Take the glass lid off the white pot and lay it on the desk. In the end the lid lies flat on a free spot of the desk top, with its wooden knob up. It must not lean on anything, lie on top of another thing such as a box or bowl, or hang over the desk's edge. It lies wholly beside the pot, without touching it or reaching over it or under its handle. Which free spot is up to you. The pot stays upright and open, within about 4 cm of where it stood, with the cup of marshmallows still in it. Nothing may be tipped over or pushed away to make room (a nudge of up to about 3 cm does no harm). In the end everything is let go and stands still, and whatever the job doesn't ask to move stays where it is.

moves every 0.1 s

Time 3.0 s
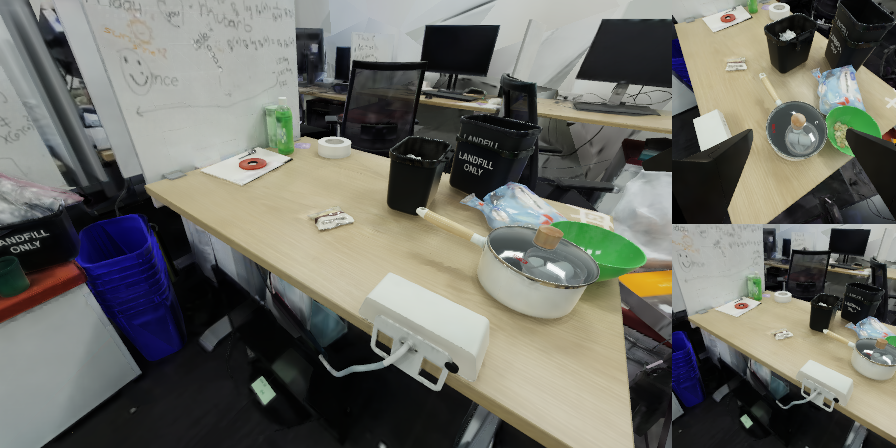C532 R596527332473567569593500537086

R499502502
R498507509501500500500
R496515518502501501500
R494523525503501501500
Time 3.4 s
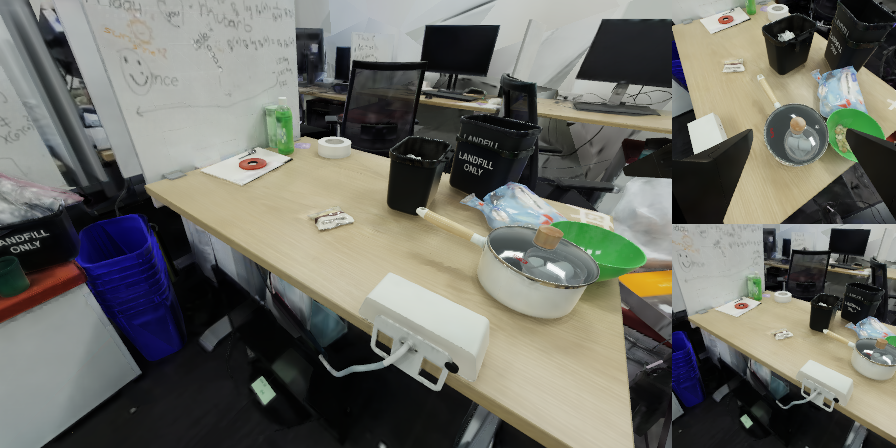C532 R595531336473565571593500536086

R493529528504501502500
R494534529504501502500
R496536528505501502500
R497537524505501502500
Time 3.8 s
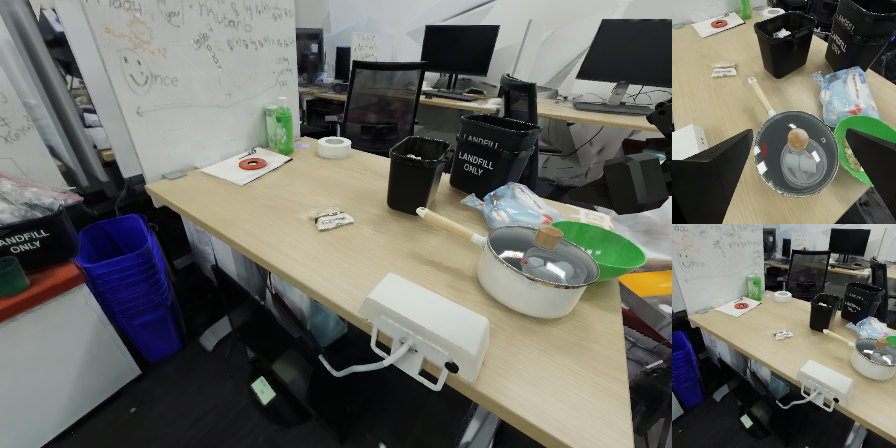C532 R593545347473560575594500534086

R498535520504501502500
R500532515504501502500
R501527511504501502500
R501521507503501501500
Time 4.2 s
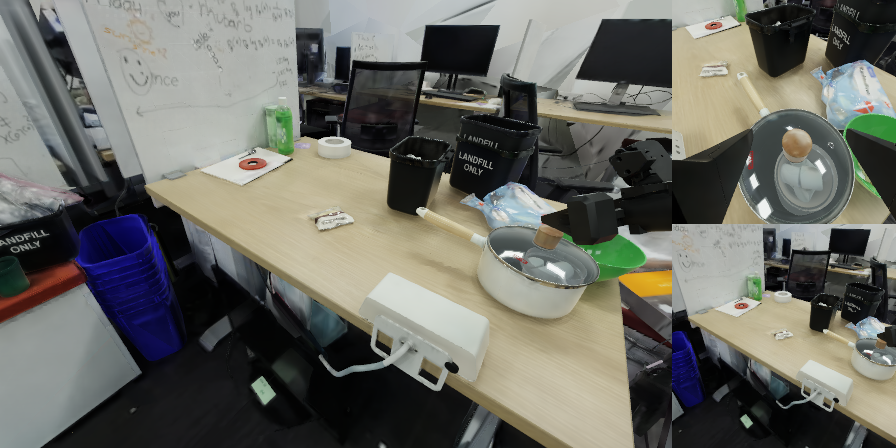C532 R593558353472556578594501533086

R501512503
R500504501
hold
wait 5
R499505503500500500492
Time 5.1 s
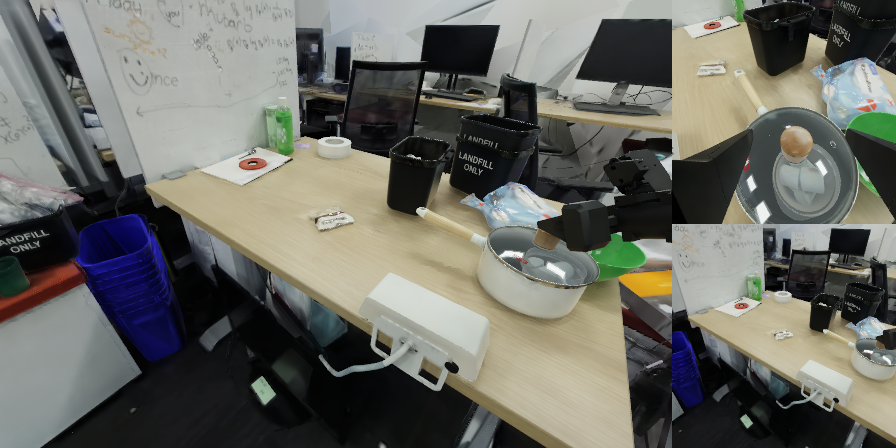C532 R593560353472555579594501533083

R498511504500500500492
R498514505500500500493
R498514505
R498513505500500500491
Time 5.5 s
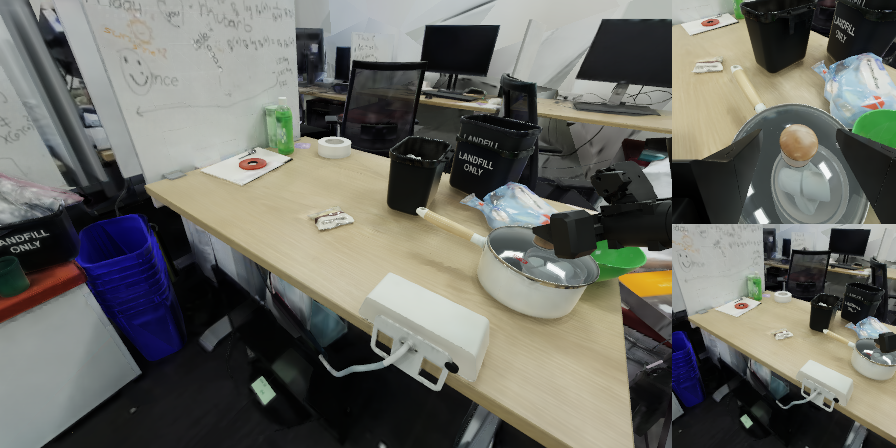C532 R592565355472555579594501533070

R499514505
R498513505500500500492
R498512505
R498508502500499500460
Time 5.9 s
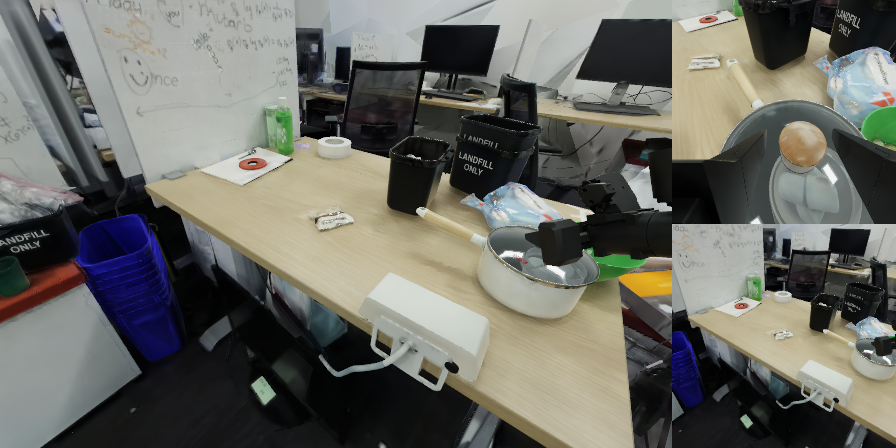C532 R591569357472555579594501533054

R500503500500500500460
R501501499500500499460
R501500500500500500469
R501500500500500500470
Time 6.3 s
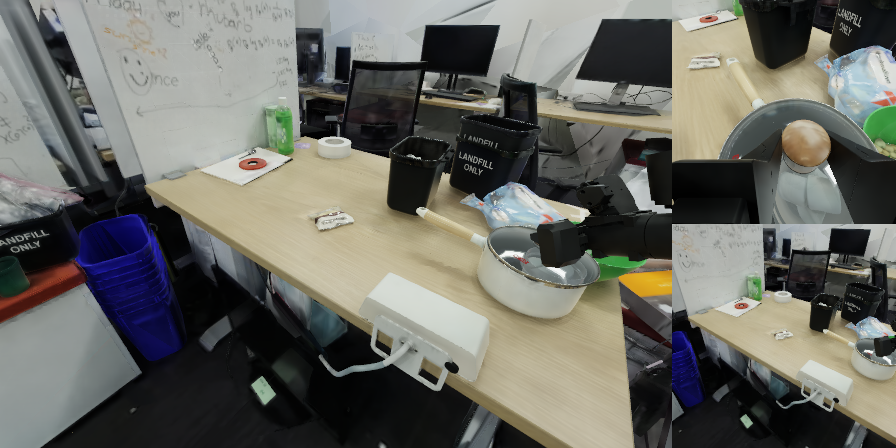C532 R591570357472555579594501533031

R500500500500500500470
R500497499
R500494500
R500490500
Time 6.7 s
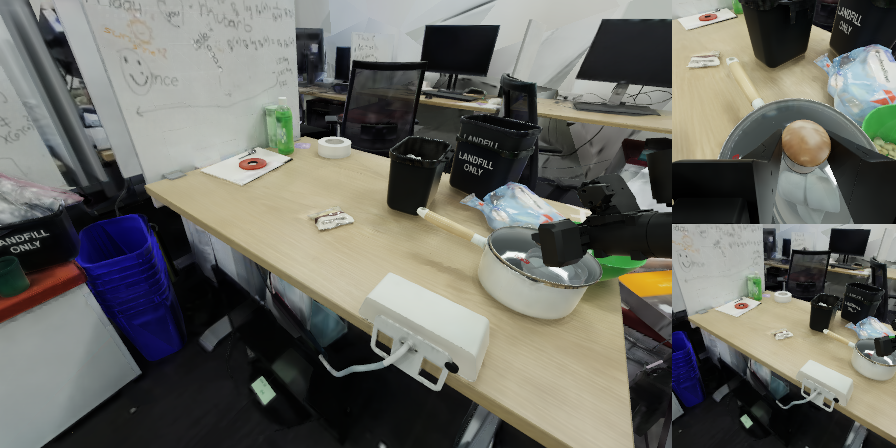C532 R592569357472556578594501533031

R500487501
R500483501
R500481501
R493476500501498500490
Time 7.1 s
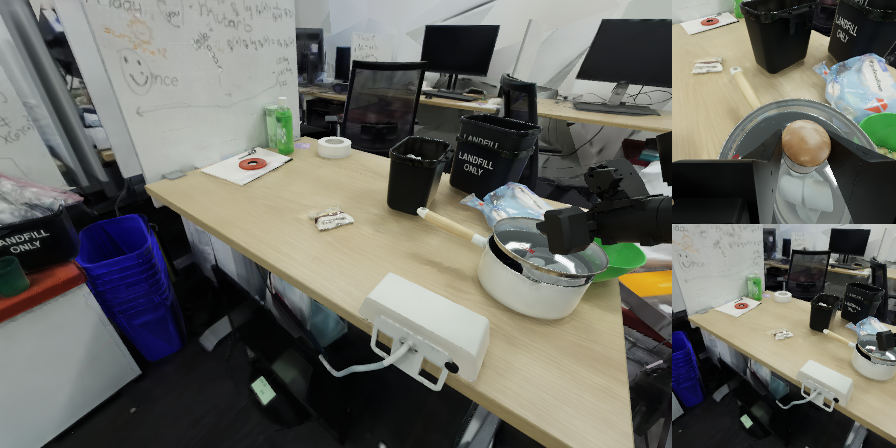C532 R591563357472556578594501533031

R486471499501495500490
R472468497501492500490
R464469497500492500490
R458470496500491500490
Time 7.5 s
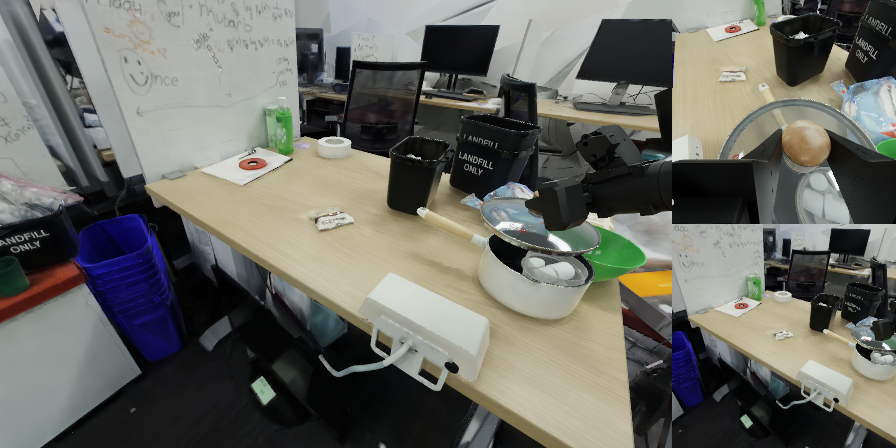C532 R580552356464556575590500543031

R458469496501491501490
R461472496501492501490
R463474496500492500490
R469478497500493500490
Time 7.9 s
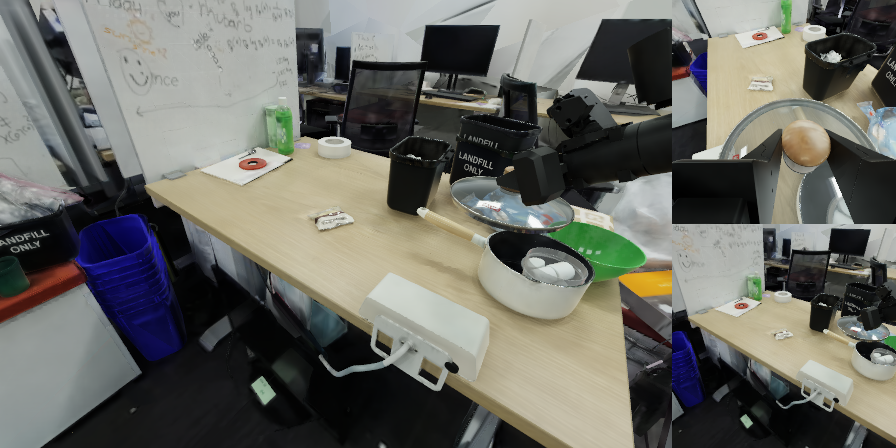C532 R564542354456556570585500553031

R474481498500495500490
R487490500
R495495500
hold
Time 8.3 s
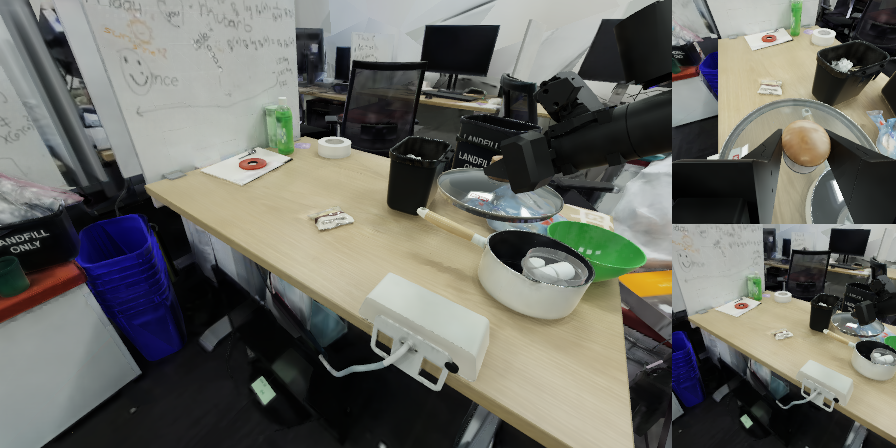C532 R559539354454556569583500556031

hold
R500498500
hold
R497499503
R490502509501499500490
R481505517501498501490
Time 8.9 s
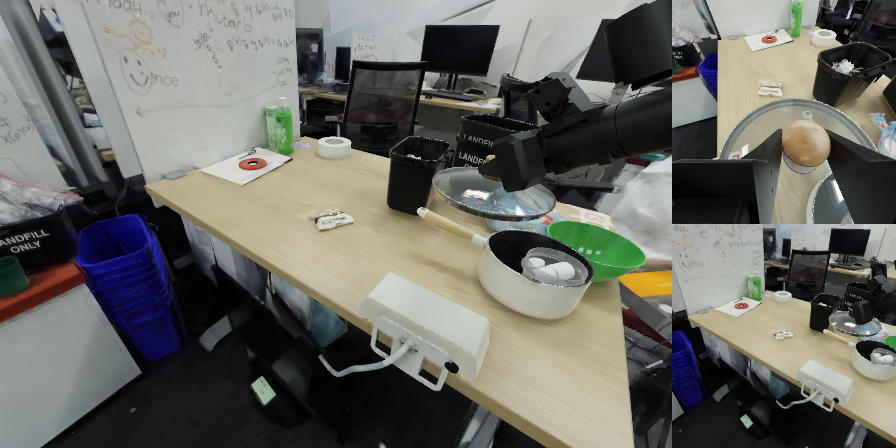C532 R557539356453556569583500556031

R471510524500497501490
R463516530500497500490
R456522533500496500490
R453530534500496500490
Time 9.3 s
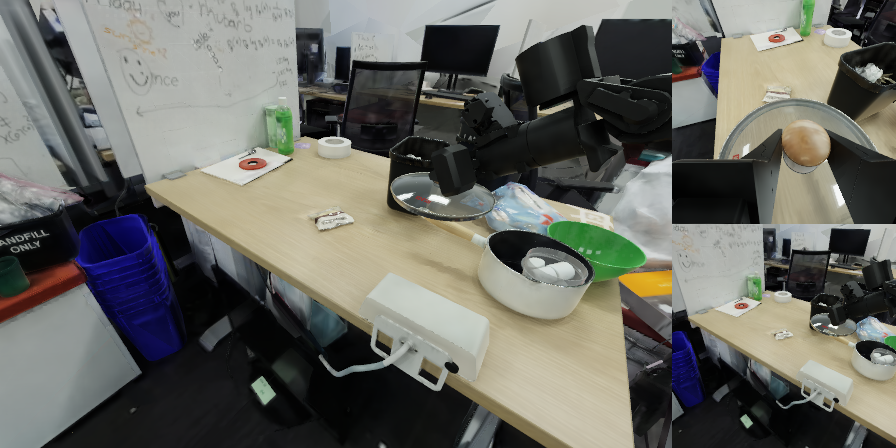C532 R541548368450556566580501560031

R451537532500496500490
R452542528500496500490
R455545523501497500490
R459546518501497500490
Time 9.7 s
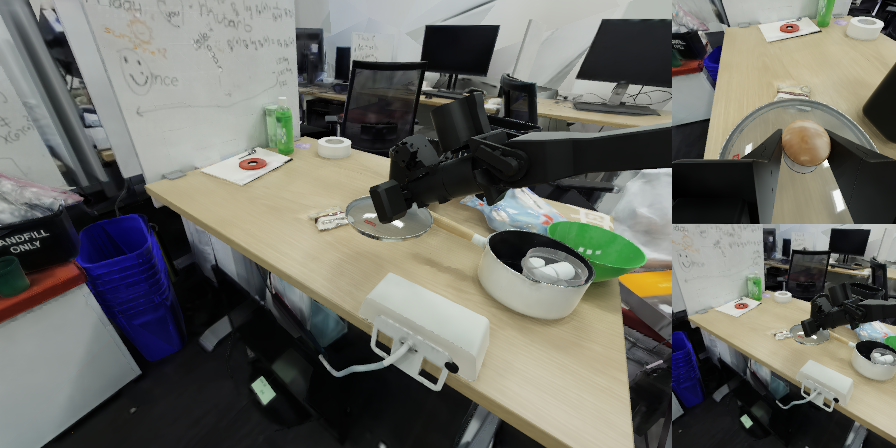C532 R523567378447556563577500564031

R465543515500497501490
R472538510500497501490
R480528506
R488517503
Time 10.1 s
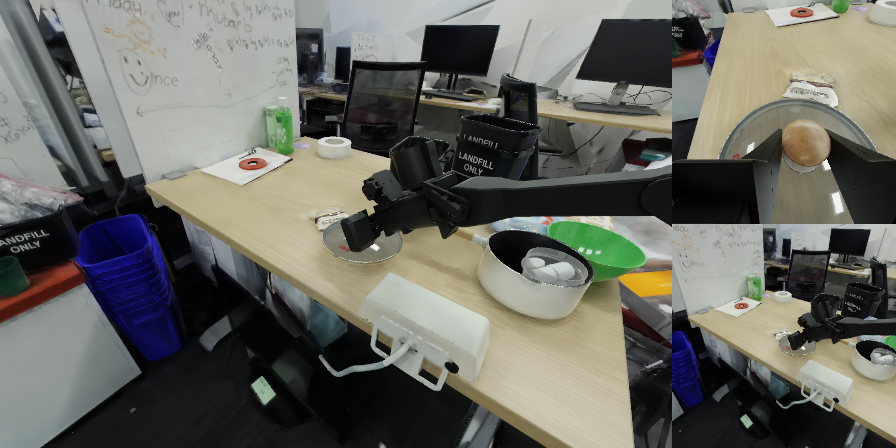C532 R513582380445557561574501567031

R495505501
R499498501
R500498501
R500498501
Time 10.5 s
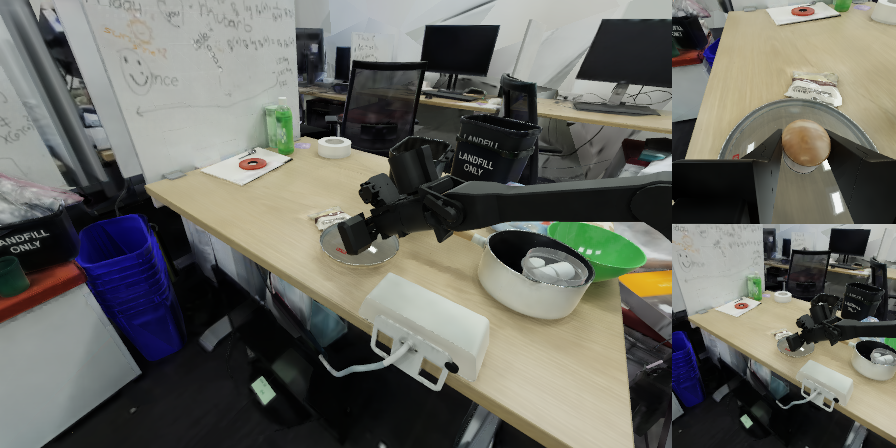C532 R512583380445556561574501567031

R500498501
R500498501
hold
hold
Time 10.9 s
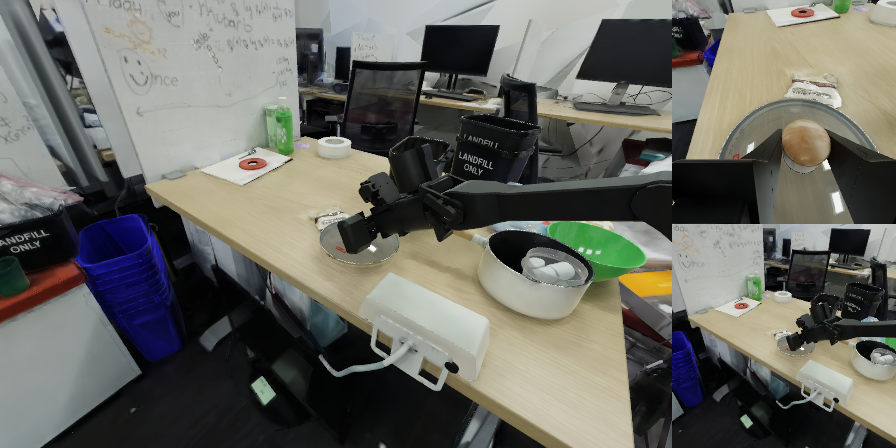C532 R512582381444556562574501567031

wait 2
R500505499
R501510500500499499490
R500511499
R500512500
